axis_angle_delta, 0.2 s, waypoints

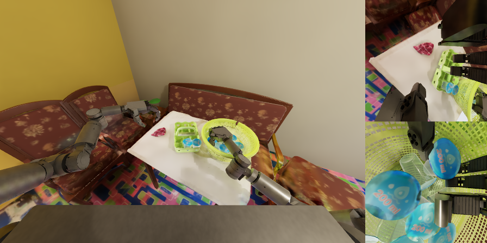R 548 -230 75, 0 14 -99, -92 38 5, 43, tips -59 -65 137, -74 -124 141, -43 -128 132, -6 -90 64. L 587 220 234, -22 -14 -96, 78 -62 -9, 77, tips -58 70 138, -73 153 129, -53 184 130, -11 105 32. Base. Camera 55 -2 664, 78 0 -63, 0 -100 1

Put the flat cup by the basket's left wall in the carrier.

right position: 0.1 0.0 0.4; rotation: -0.81 -0.55 -0.22 0.1; gripper: 4.3; thumb: 0.0 0.0 0.0; index: 0.0 0.0 0.0; middle: 0.0 -0.1 0.0
left position: 0.0 0.0 0.0; gripper: 8.0; thumb: 0.0 0.0 0.0; index: 0.0 -0.1 0.0; middle: 0.0 -0.1 0.0; ring: 0.0 0.0 0.0
base: 0.0 0.0 0.0
